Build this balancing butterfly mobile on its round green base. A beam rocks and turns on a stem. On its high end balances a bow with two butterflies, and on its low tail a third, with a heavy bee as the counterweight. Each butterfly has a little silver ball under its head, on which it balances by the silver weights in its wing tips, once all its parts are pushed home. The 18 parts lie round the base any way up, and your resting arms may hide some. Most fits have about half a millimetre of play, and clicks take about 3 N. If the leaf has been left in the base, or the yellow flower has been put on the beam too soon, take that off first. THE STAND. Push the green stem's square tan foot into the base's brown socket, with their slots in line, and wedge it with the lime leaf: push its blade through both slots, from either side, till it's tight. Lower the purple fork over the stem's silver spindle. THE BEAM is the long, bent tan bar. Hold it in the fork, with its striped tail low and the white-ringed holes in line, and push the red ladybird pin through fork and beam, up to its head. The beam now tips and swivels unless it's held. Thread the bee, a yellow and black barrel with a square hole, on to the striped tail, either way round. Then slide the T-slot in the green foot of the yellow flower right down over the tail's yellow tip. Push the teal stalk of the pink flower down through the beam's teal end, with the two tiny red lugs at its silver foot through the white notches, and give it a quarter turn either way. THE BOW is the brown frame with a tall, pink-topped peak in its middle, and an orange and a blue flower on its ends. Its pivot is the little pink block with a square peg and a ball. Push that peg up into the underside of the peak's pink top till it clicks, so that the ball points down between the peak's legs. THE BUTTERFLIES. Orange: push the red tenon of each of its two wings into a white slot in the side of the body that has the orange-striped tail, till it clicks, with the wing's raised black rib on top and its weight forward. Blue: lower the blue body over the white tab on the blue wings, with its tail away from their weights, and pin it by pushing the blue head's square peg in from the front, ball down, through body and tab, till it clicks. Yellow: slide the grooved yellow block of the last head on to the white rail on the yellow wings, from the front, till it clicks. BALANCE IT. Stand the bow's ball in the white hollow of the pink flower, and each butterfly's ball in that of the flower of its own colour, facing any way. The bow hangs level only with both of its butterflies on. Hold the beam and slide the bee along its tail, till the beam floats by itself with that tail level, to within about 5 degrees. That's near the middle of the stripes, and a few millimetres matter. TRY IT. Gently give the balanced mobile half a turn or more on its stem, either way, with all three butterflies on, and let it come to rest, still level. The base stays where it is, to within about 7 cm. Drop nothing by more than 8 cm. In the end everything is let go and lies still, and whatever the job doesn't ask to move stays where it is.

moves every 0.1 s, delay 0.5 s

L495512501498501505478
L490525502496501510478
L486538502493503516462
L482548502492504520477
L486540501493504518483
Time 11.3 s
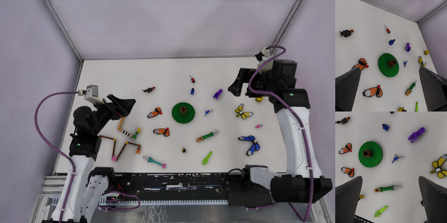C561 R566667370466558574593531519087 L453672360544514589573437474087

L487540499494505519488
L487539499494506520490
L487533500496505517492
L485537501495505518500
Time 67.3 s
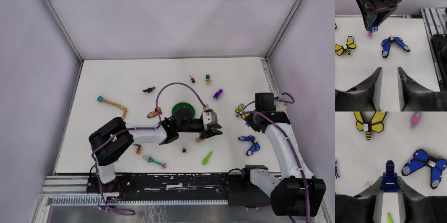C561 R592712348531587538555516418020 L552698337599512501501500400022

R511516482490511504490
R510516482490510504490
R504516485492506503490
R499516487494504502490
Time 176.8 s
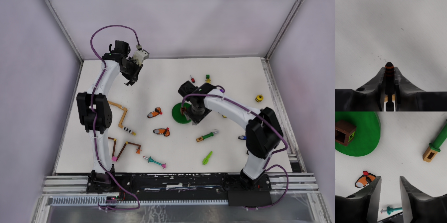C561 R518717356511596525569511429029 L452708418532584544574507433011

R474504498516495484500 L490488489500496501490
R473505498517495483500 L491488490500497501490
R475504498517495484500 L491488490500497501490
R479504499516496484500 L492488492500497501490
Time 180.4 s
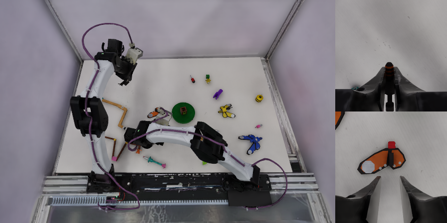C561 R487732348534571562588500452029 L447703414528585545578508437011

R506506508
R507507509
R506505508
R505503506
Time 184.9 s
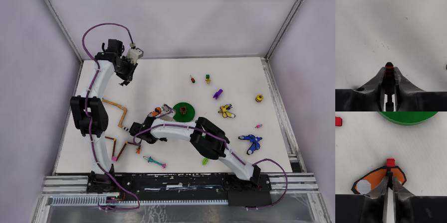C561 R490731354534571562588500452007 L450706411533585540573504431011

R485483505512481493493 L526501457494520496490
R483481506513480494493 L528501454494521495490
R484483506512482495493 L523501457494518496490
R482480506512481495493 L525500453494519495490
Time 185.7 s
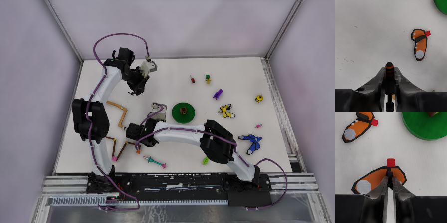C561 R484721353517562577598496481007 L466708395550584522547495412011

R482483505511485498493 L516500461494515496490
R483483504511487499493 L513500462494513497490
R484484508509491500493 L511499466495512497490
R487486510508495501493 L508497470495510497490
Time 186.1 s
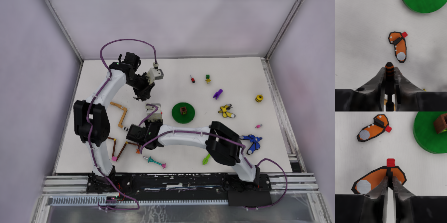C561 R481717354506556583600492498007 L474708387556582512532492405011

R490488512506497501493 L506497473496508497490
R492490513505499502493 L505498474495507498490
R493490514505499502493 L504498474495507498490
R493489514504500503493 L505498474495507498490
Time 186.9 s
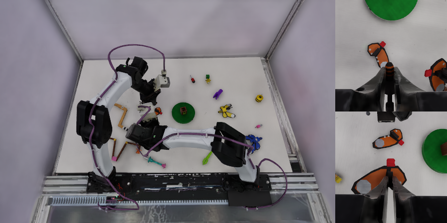C561 R476713356494549587598486515007 L481709378560580499514488402011

R490491507503500505493 L498497481496503499490
R491492507503501505493 L498497482496502499490
R491492507503501505493 L498497482496502499490
R492492506503501505493 L499497484497502500490
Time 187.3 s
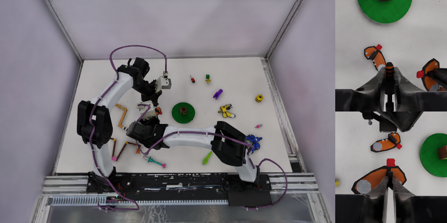C561 R477712358494549587598485515007 L482709377561579497511487401011

R494495505502501503493 L499498489
R497498503 L500500494
L500502498
R501503501 L500502500
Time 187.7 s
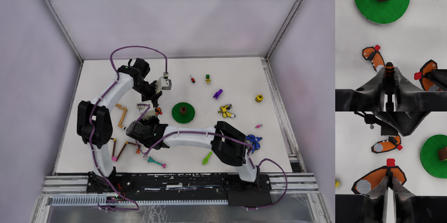C561 R476712358493548587598486515007 L482709375561579495511486402011

R502505500 L500502501
R502506500 L500502501
R502506500 L500502502
R502506500 L500502501
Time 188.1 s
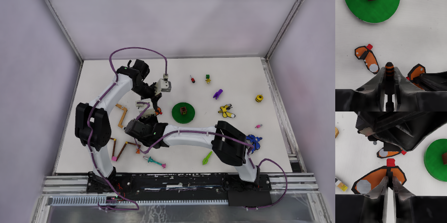C561 R474709359492546588598490514007 L482708372561579493509484402011

R502506499 L500502501
R502506499 L500502501
R502506499 L500502501
R501505499
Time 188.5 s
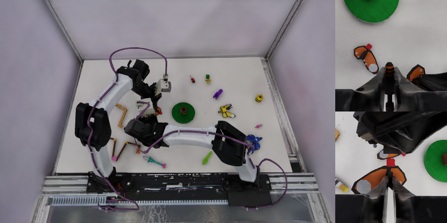C561 R474709360492546589599490514007 L482708372561579493509484402011

R502505499
R501504499
R501502499
R502502499
R502501499
R501501500
R500499502
R499497504
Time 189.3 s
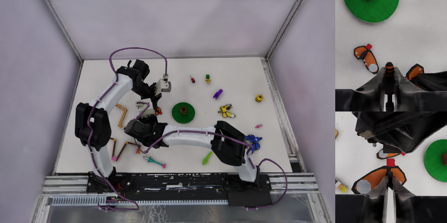C561 R474710359493546588598489514007 L482708372561579493509484402011

R499496504
R498496504
R497495503
R496494502
R495494502
R495494502
R496494502
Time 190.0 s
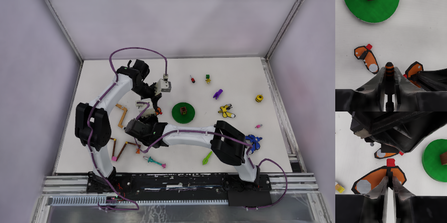C561 R475710360494546588598487513007 L482708372561579493509485402011

R497497501
hold
hold
hold
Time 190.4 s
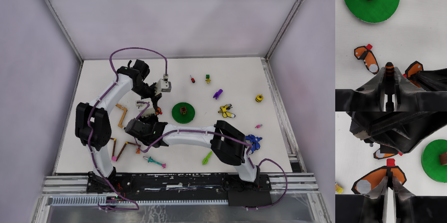C561 R475709361494546589598488513007 L482708372561579493509484402011

R498501499
R498502499
R498502499
R498502499
R498501499
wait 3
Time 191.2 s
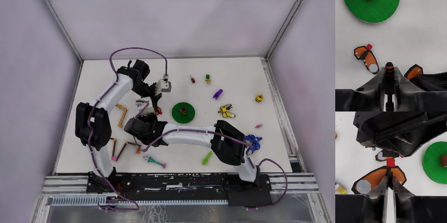C561 R474709361493546589598488513007 L482708372561579493509484402011

R499500501
R500500502
R500499503
R500499504
R500498506
R499497507
R499497506
R499498504
R499500503
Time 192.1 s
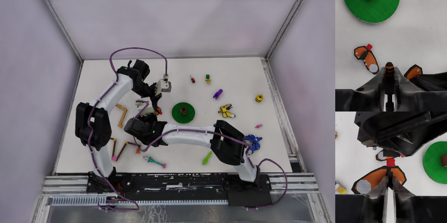C561 R474709361493546588598488514007 L482708372561579493509484402011

R499500502
R499500502
R500499502
R499499502
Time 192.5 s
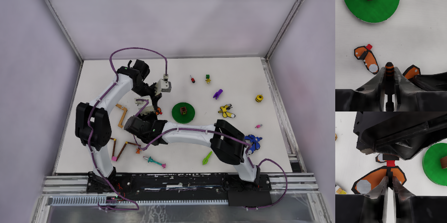C561 R474709362493546588598488514007 L482708372561579493509484402011

hold
hold
hold
hold
R500498503501501500493
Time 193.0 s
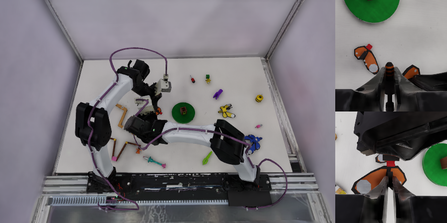C561 R474709363493546588598488514007 L482708372561579493509484402011

R500497505
R501496507
R501495508502502500493
R501493510502502501493 L500499498
R501492510502502501493 L500499497
R501492508502502501493 L500499496
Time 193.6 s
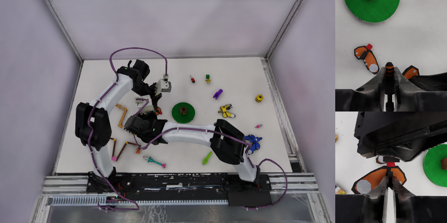C561 R473709363493546588598488514007 L482708372560579493509485402011

R501492507502502502493 L500499495497500499490
R500492506502502502493 L500499495497500499490
R500492506503502502493 L500499495497500499490
R500492506503502502493 L500499495497500499490
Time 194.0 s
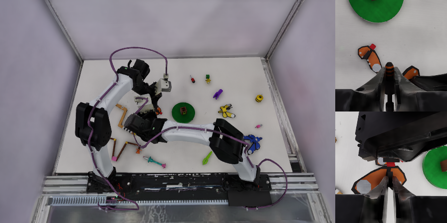C561 R474709365494546588598487514007 L482708374560580496509487401011

R501492506503502503493 L500499495497500499490
R500492506503502503493 L500499495497500499490
R500493506502502503493 L500499495497500499490
R501493505502502502493 L501499495
R502495503 L501499498
R502495503 L501500498
R502495503 L501500498
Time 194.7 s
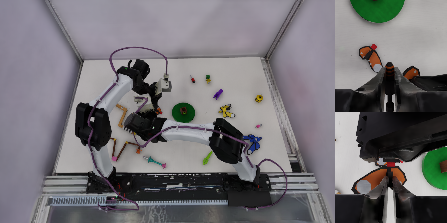C561 R473709365494546589598487514007 L482708373560579495509487401011

R502495503 L501500498
R502495503 L501500498
R502496503 L501500498
R501497502 L501500499499500500514
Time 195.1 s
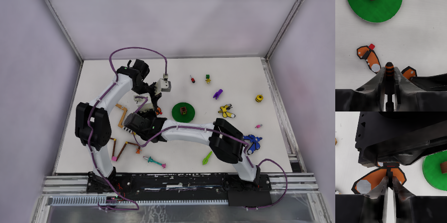C561 R473708365494546589598488513007 L482708373561579494509486401011

R500499500500500500493 L500500500500500500512
L500500500500500500511
R500501498 L499501502
R500502497 L499501502
R500502497 L499501502
R500502497 L499501502
R500502497 L499501502
R500501497 L499501502
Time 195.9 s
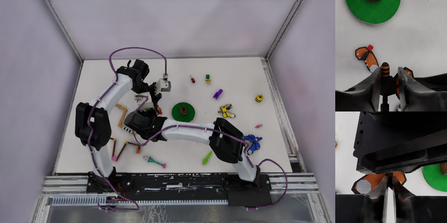C561 R473708366494545589599489513007 L482708373562578493509485402024

R500502498 L499501502
R500502498 L499501502
R500502498 L499501502
R500501498 L499501502
R500502498 L499501502
R500502498 L499501502
R500501498 L499501502
R500502498 L499501502
R500501498 L499501502
R500501498 L499501502
R500502498 L499501502
R500501498 L499501502
R500501498 L499501502
R500501498 L499501502
R500501498
R501501498
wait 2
R499501497 L500498502500501500500
R496500495500499499493 L501496502
R494501495501498499493 L503494503499501499500
R492501496501497499493 L504491503499502497500
R488504496503496499493 L510488507500501495500
R485507495504494498493 L514486510501500493500
R483511494505494498493 L517484512501499492500
R486515493503494497493 L517485511502499492500
R491521492501494495493 L518484512502499491500
R494523492501493495493 L517484512503499490500
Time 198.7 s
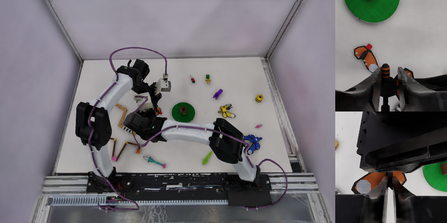C561 R472707366493544589598489513007 L482708372561579492509483402023

R496523492501492495493 L517484514503499490500
R495522491501492495493 L518483517504499489500
R493516491501491496493 L518483519504500489500
R491510492501492498493 L517483518505500489500
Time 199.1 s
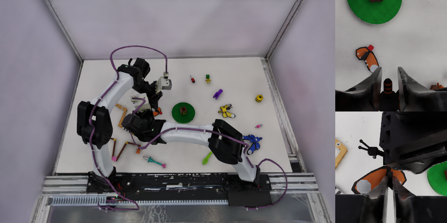C561 R469705366490538592598490515007 L483707373561579492511482402023

R493509492500493499493 L515484516505501490500
R493507492499494499493 L513484513505501491500
R494506492498495499493 L512485512504501491500
R494506492498495499493 L512485512504501492500
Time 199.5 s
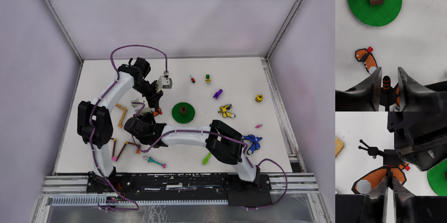C561 R469709365488535593597486519007 L484707375563577493513481403023

R495507492498495498493 L512485512504501492500
R495507493498495499493 L511487510504501493500
R496506494498496499493 L508491506503501495500
R497504497498497500493 L504497502501501497500
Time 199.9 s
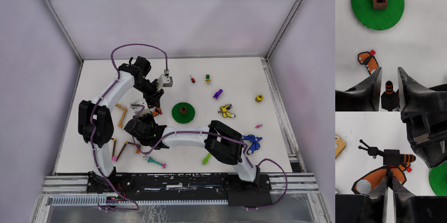C561 R469710365486534593597485520007 L485706375564576494513481403023

R498501498 L502499501
hold
hold
hold
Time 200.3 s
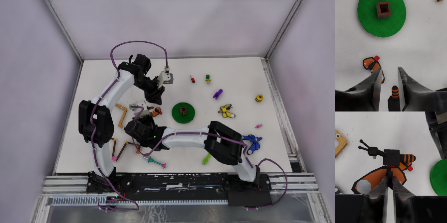C561 R468711363484535592596484523007 L488703378569572496511484402023

R500498501
R501498501
R500498501
R500498501
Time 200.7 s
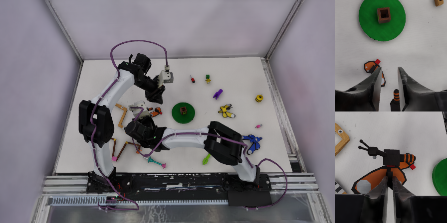C561 R468712363483536592596484524007 L489702378570572496511483402023

R500498501
R500498501
R500498501
R500498501
R500498501
R500498501
R500498500
R500498500
R500498501
R514495505499502499493 L497501510502501501500
R528493509498503498493 L496501520503502502500
R541490513497504497493 L490508525506505505506
R550489516497504496493 L482517524508507509506
R549490518496504496493 L475523519508508511505
R548494516496504495493 L474523517509510512500
R546498513495503494493 L475521517510511512500
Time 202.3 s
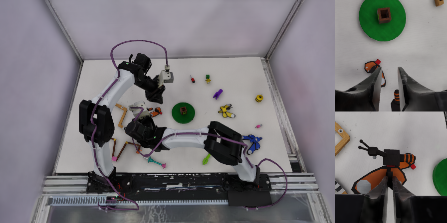C561 R468712363483536592596484524007 L489702380570572496510485402023

R546501511494502494493 L475520516511511512500
R547500512493502494493 L476519514510512513500
R548499513493502494493 L476518514509512513500
R546499512494502495493 L477518513508512513500
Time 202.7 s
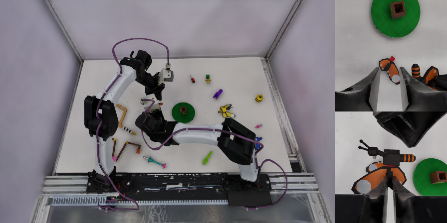C561 R484705369489538592597485518007 L485708388564577496502493400028

R547500511493502495493 L478518510507513513500
R547502511493502495493 L479517506507513513500
R545502511492502495493 L481515505506514512500
R546502511492502496493 L484513502505514512500
